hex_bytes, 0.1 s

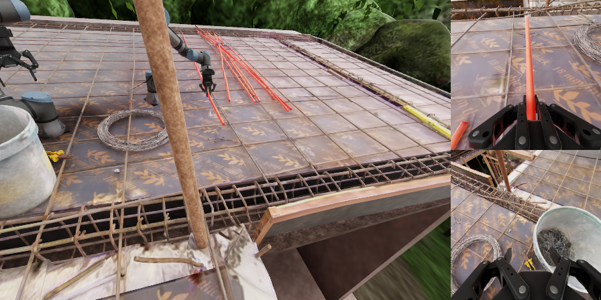R -703 371 756, 37 87 -32, -68 2 -73, 88. L -56 708 1549, 16 78 -61, -97 0 -26, 21. Camera 796, 6 62 78, 99 -10 0

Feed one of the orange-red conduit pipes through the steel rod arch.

80080080080080080000082C80A823800800800FFF
